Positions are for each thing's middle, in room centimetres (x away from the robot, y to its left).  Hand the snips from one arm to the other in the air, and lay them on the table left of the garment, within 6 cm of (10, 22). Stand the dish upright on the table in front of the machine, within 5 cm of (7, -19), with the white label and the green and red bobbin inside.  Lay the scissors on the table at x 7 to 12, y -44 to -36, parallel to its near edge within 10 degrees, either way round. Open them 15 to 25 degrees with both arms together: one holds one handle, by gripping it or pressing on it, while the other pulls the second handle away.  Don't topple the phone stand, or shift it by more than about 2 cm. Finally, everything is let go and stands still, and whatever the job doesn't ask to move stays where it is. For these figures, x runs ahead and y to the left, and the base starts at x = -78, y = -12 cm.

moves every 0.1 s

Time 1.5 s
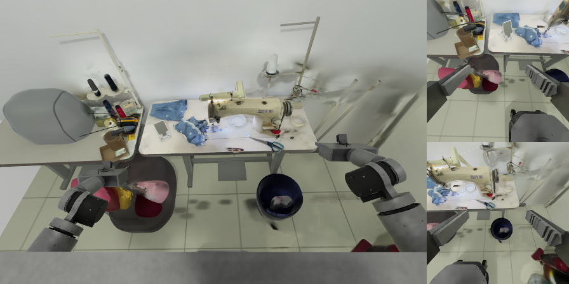C553 R605664366499565576600502499078e614634247 L394687356499568573600499502078e390636236 E500552

R496502490499500499500 L507499492500504500500 B500500501
R492504481499500498500 L514498484500506499500
R484509465497500497489e504502474 L526498470500512499491
R477512451496501496489e503502466 L535497458500517499491
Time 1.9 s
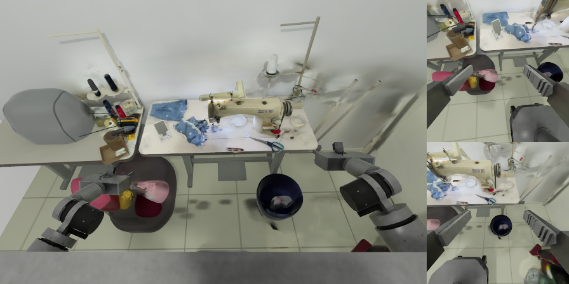C553 R600667355502567574600499499070e612634240 L403686346510567573599499487071e385635228 E500552

R475514442495500495488 L541499448500520499490
R472515436493499496490 L545497446500522499492
R473516435492499497487 L546497445500522499490
R473513436493498498489e494493457 L545496446500522499491
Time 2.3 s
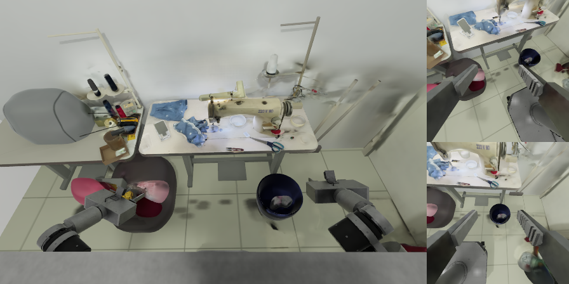C553 R588673329505574568600492501053e607634221 L423684323535567566589498455057e372630215 E500552

R474511435492497499491e499490458 L544495446500521500492
R475510434491497499493 L544494446500521501494
R476508433491496501500 L545494446499521501500e455483517
R476507432490495503500 L544493445499521501500e444480543
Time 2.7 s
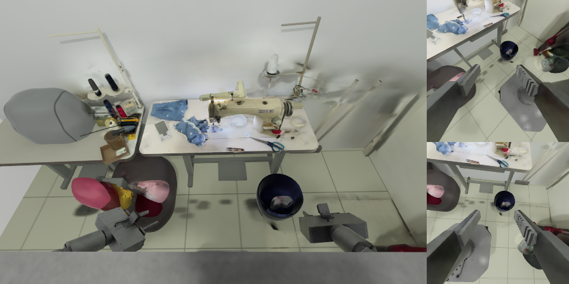C553 R578676304502581559599492507046e605629204 L441682301552568553574496432051e360625214 E500552

R479506436490494503500 L539493448501522504500
R480503441491493504500 L537491454501519504500
R486502455493495503500 L527492469500513503500
R492501471495497502500 L516494482500508502500
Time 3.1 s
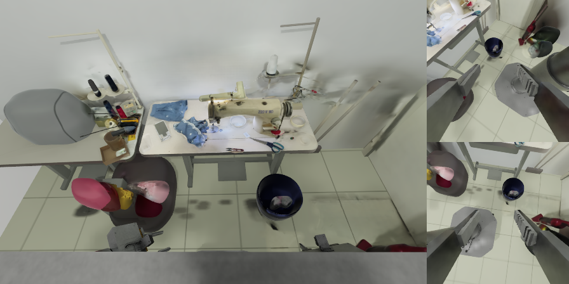C553 R568679279494588548599498515046e606621190 L455679283561570536550501413051e349621234 E500552

R497498485497499502500 L508495490499503500500
R500499496e505494500 L502499498
R500499500e505495501 Le503497497
L500498501
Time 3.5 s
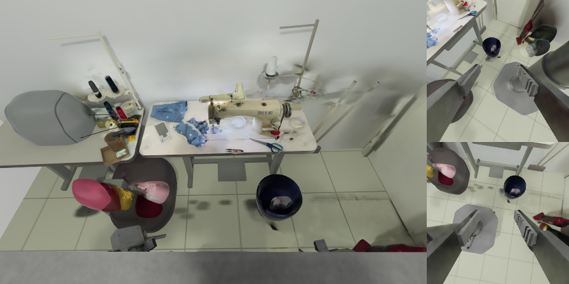C553 R568681277493588546599499516046e607620189 L457681281562571534548500412051e351623232 E500552

hold
hold
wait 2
B505500501
B510501501
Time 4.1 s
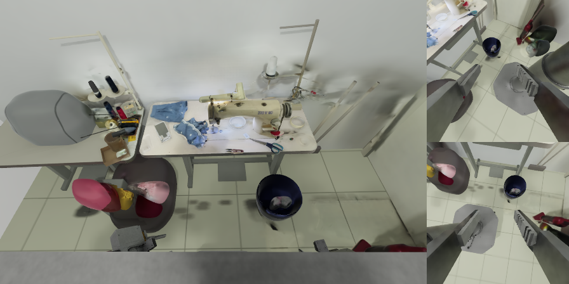C553 R568681277493588546599500516046e607620189 L457681282562571534549500413051e351623232 E500552

B515501500
B518501500
B520501501
B520501501
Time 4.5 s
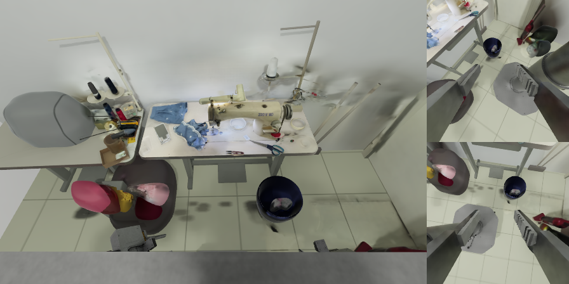C553 R565684274493588546599500516046e604623185 L454684279562571534549500413051e348626229 E500552

B520501500
B520501500
B520502501
B520502501
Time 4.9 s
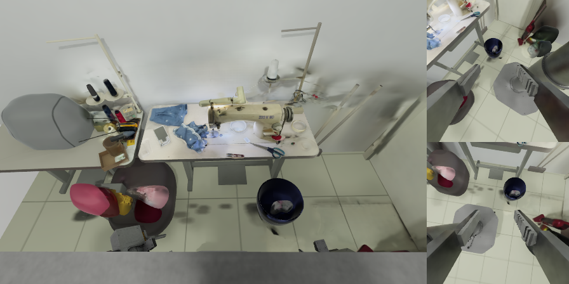C553 R569680273493588546599500516046e609619184 L459680277562571535549500413051e353622227 E500552

B520502501
B520502501
B520501500
B520501500
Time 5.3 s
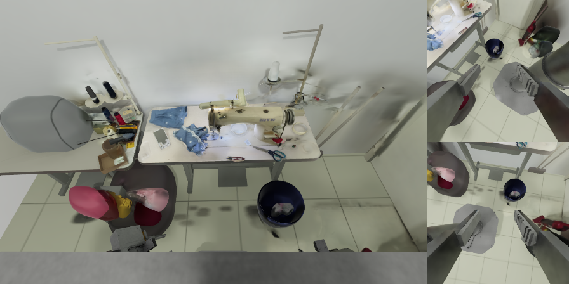C553 R568681276493588546599500516046e607620188 L457681281562571534549500413051e351623231 E500552

B520501500
B520501501
B520502501
B520502500
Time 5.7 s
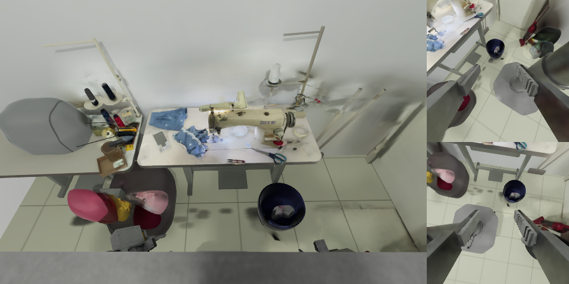C553 R564679280493588546599500516046e604618192 L453679285562571534549500413051e348621235 E500552

B520502500
B520502501
B520501501
B520501501
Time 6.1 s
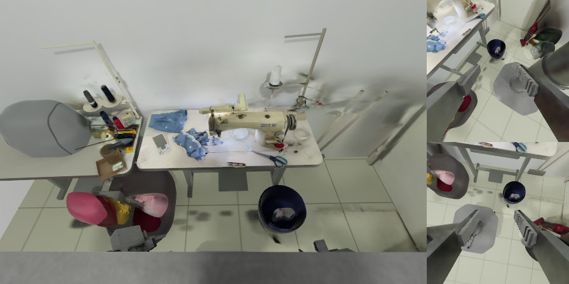C553 R569682280492588546598500518046e610620192 L458681283561571536550500414051e353624231 E500552

B520501500
B520501500
B520502501
B520502501
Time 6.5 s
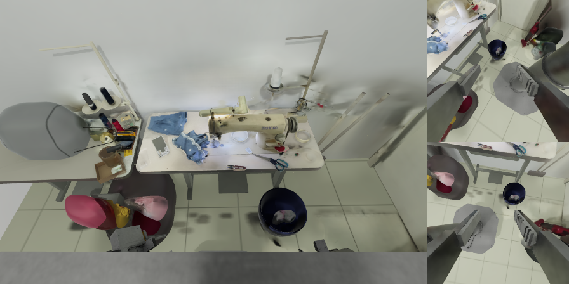C553 R568677277493588546599500517046e608616189 L457677282562571535549500413051e352619231 E500552

B520502500
B520502500
B520501501
B520501500
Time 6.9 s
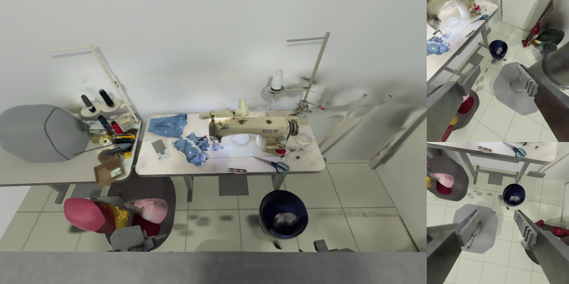C553 R565678277493588546599500515046e604616188 L454677282562571534548500412051e349620233 E500552

B520501500
B520502501
B520502501
B520502500
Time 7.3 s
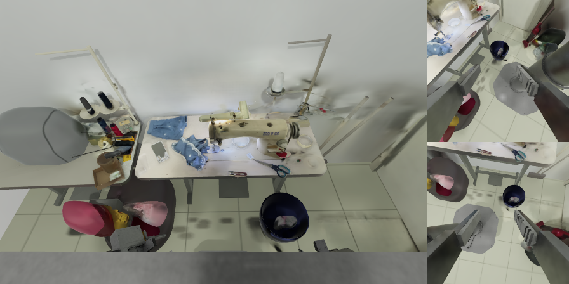C553 R567679279493588546599500516046e607618190 L456678283562571535549500413051e351621233 E500552

B520502500
B520501501
B520501501
B520501500
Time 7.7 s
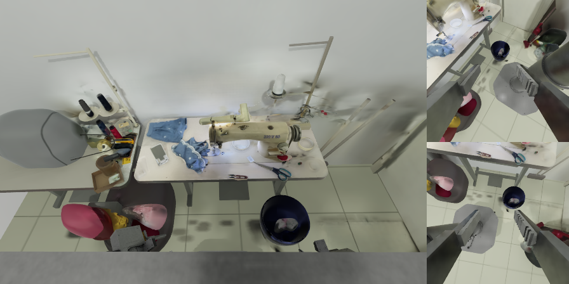C553 R567681278493588546599500516046e606619189 L456680283562571534548500413051e350623233 E500552

B520501500
B520502501
B520502501
B520502500
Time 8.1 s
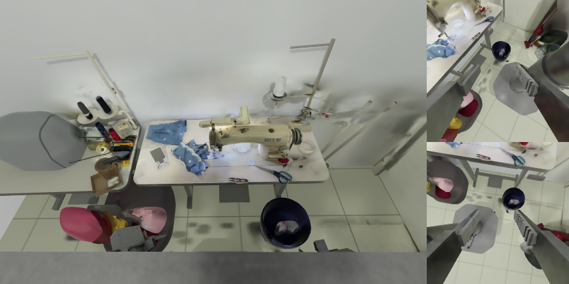C553 R568680279493588546599500516046e607619191 L457680284562571535549500413051e351622234 E500552

B520502500
B521501501
B521501501
B521501501
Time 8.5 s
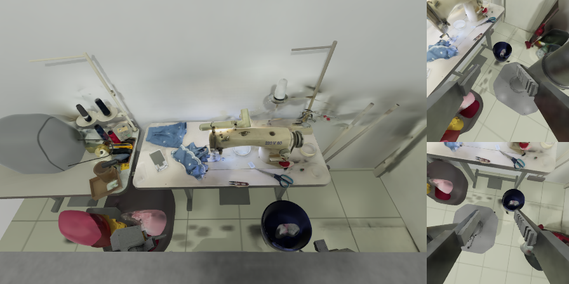C554 R564679277493588546599500517046e605618189 L454679281562571535549500413051e348621230 E500552

B520502501
B520502500
B520502500
B520502501
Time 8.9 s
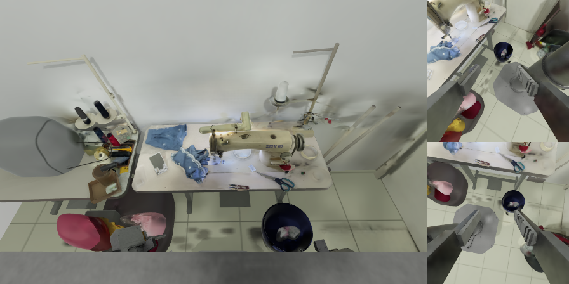C552 R567679280493588546599500517046e608618192 L457679284562571535549500413051e351621234 E500552

B520501500
B520501500
B520501501
B520501501
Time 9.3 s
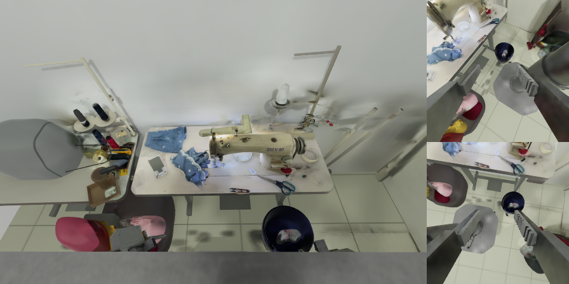C553 R570680281493588546599500516046e610619192 L459680285562571535549500413051e354622235 E500552

B520502501
B520502501
B520502500
B520502500
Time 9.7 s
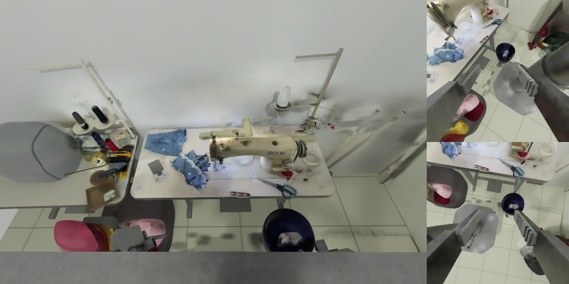C553 R568680277493588546599500517046e608619189 L458680282562571535549500413051e352622231 E500552

B520501501
B520501501
B520501500
B520502500
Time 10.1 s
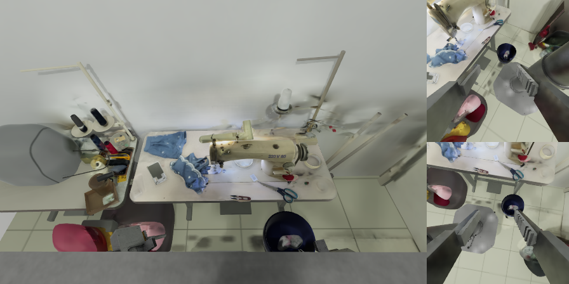C553 R568678280492588546598500517046e609617192 L457677283561571535550500413051e352620232 E500552

B520502501
B520502501
B520502500
B520501500
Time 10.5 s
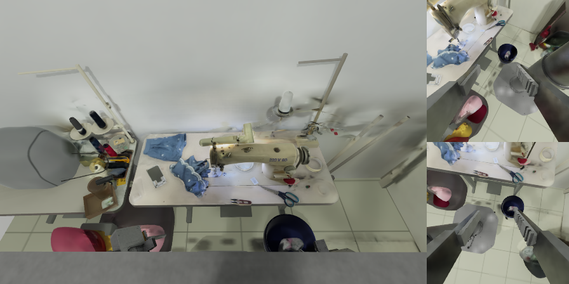C553 R566681280492588546599500517046e606620192 L455681284562571535549500413051e350623233 E500552

B520501501
B520501501
B520501501
B520502500
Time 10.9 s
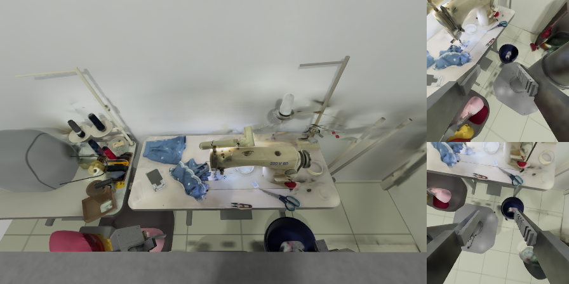C553 R564679276493588546599500515046e602618187 L453679281562571534548500412051e347621232 E500552

B520502500
B520502501
B520502501
B520501500
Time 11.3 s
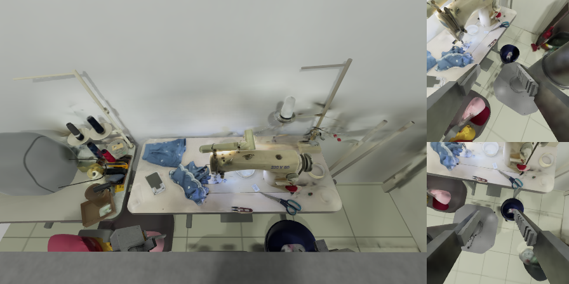C554 R564685273492588546599500517046e604624185 L453685277561571535549500413051e348627227 E500552

B520501500
B520501501
B520502501
B520502500
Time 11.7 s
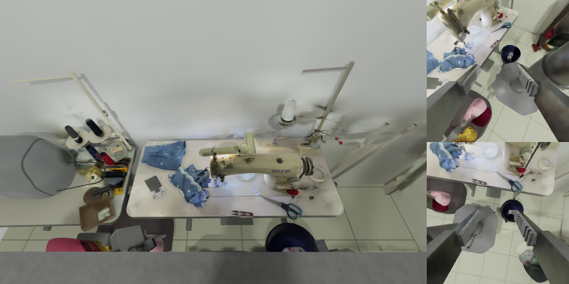C553 R566679279493588546599500516046e606617190 L455678283562571534549500413051e350621233 E500552

B520502500
B520502501
B521501500
B520501500
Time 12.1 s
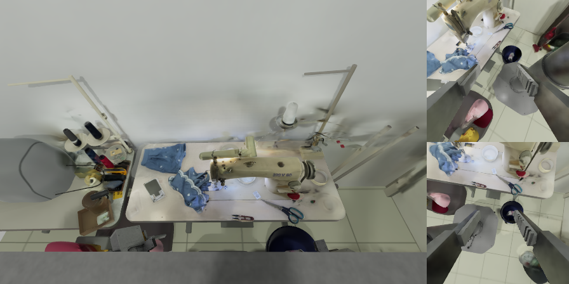C553 R566680279493588546599500516046e605619191 L455680285562571534548500412051e349622235 E500552

B520501501
B520502501
B520502501
B520502500
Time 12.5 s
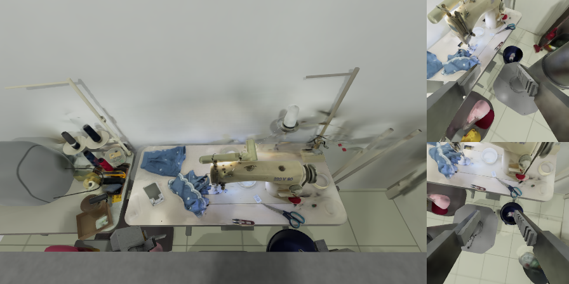C553 R563678280493588546599500516046e603617192 L453678285562571534548500412051e347620236 E500552

B520502500
B520501501
B520501501
B520501501
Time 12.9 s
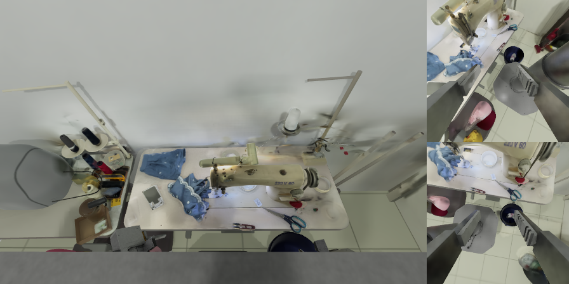C553 R570681279492588546598500517046e611620191 L459680282561571535550500413051e354623231 E500552

B520501500
B520502500
B520502501
B521502501
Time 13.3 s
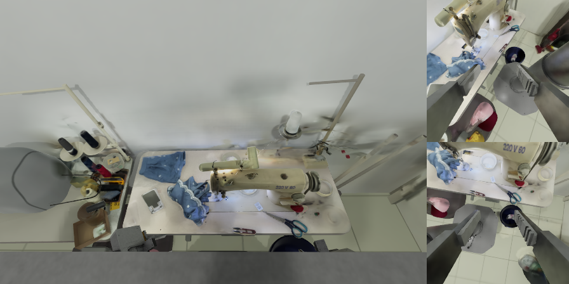C553 R563681276492588546598500517046e604620188 L453681279561571535550500413051e348623228 E500552

B521502500
B521501500
B520501501
B520501501
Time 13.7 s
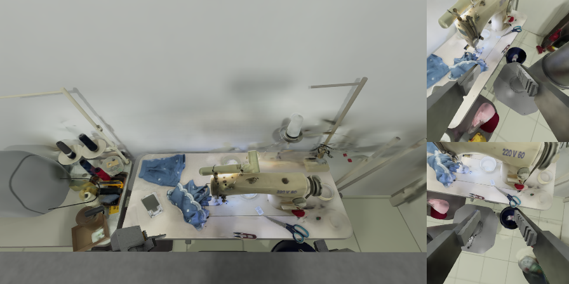C553 R566683278492588546599500517046e606622190 L455683282562571535549500413051e349625232 E500552

B520502500
B520502500
B520502501
B520502501
